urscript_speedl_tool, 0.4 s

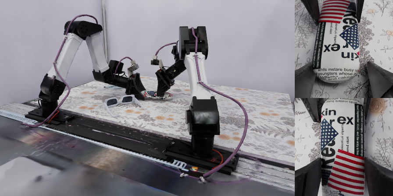R 59 347 1078, -75 65 11, 23 10 97, 61. L -15 365 1088, 96 20 -20, -21 0 -98, 72. Camera 383, 0 33 94, 100 0 0

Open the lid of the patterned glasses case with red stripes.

speedl(in_tool([0.005, -0.007, -0.007, -0.22, 0.01, -0.26]), a=5) # right
rq_move(194) # right
speedl(in_tool([0.000, 0.001, 0.001, 0.00, -0.01, 0.01]), a=5) # left
rq_move(76) # left
